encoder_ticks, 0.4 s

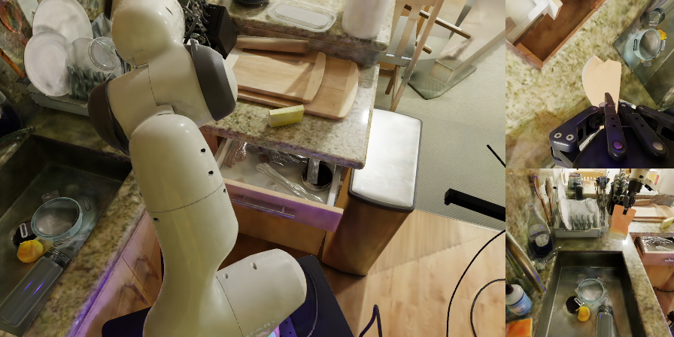R joints 8 39 -20 -72 34 97 -28, 699 27 329, -11 38 -92, -16 91 39, 4. Camera -162 22 1003, 57 -21 -80, -33 -94 1
2137,2489,1825,1231,2431,3149,1728,4

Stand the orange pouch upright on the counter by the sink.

2121,2503,1832,1241,2449,3163,1709,44
